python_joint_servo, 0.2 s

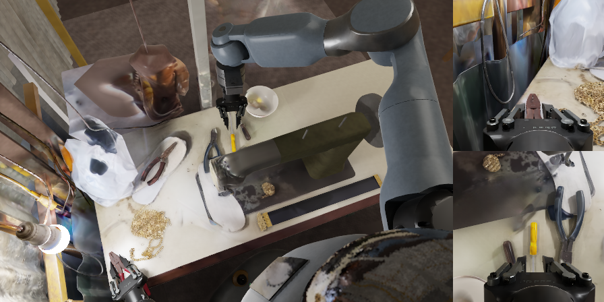R joints -145 -48 87 71 15 34 -66, 480 -268 45, -22 16 -96, 59 81 -1, 25. L joints 97 -71 -26 -119 -19 15 -12, 400 242 8, 89 -2 -47, -2 -100 0, 28. Camera 142 62 939, 30 -27 -92, -67 -74 0
right.servo_j([-2.539, -0.835, 1.520, 1.243, 0.270, 0.588, -1.152])
right.gripper.move(0.025)
left.servo_j([1.688, -1.235, -0.460, -2.073, -0.329, 0.270, -0.208])
left.gripper.move(0.028)

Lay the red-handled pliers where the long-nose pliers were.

right.gripper.move(0.026)
left.servo_j([1.705, -1.210, -0.484, -2.112, -0.348, 0.288, -0.185])
left.gripper.move(0.000)
